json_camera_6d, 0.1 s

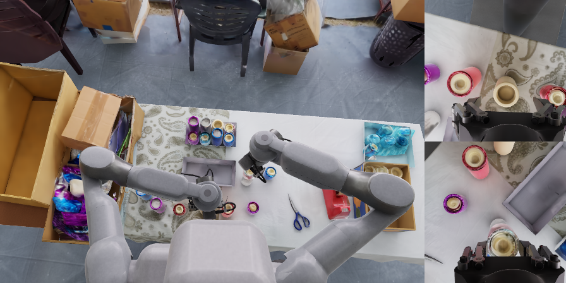R 156 121 1186, -2 36 93, -64 -72 27, 50. L -25 265 1170, -1 36 93, -98 17 -8, 89. Camera 1326, 1 -36 -93
{"right": {"position": [0.156, 0.121, 1.186], "rotation": [-0.767, 0.594, -0.244, -0.642, -0.719, 0.269], "gripper": 0.050}, "left": {"position": [-0.025, 0.265, 1.170], "rotation": [0.184, 0.917, -0.353, -0.983, 0.168, -0.076], "gripper": 0.089}}

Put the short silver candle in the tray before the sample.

{"right": {"position": [0.104, 0.091, 1.211], "rotation": [-0.757, 0.607, -0.242, -0.653, -0.709, 0.264], "gripper": 0.028}, "left": {"position": [-0.025, 0.265, 1.170], "rotation": [0.182, 0.918, -0.353, -0.983, 0.166, -0.076], "gripper": 0.089}}
